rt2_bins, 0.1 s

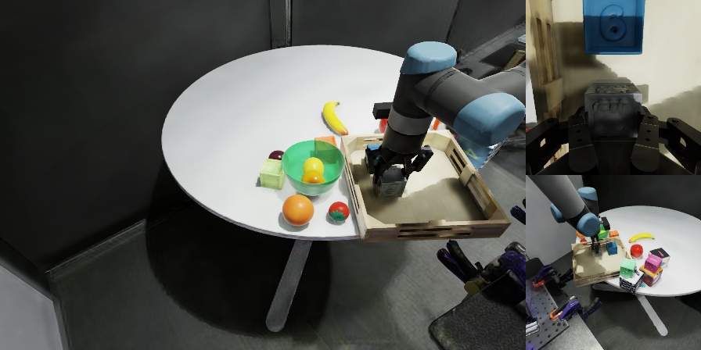R 468 111 55, 0 0 -100, -45 -90 0, 45. Camera 142 553 587, 65 -26 -71, -44 -89 -8

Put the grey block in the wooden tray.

0 128 128 130 128 128 127 47
